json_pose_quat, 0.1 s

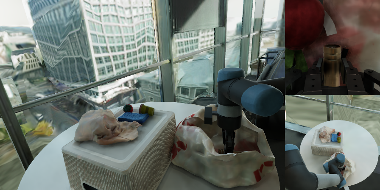R 455 -83 37, -1 0 -100, 58 -81 -1, 24. Camera 170 422 471, 81 -49 -33, -55 -82 -12
{"arm": {"position": [0.455, -0.083, 0.037], "rotation": [0.004, -0.952, -0.305, 0.006], "gripper": 0.024}}

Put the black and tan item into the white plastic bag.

{"arm": {"position": [0.455, -0.084, 0.039], "rotation": [0.003, -0.952, -0.305, 0.004], "gripper": 0.044}}
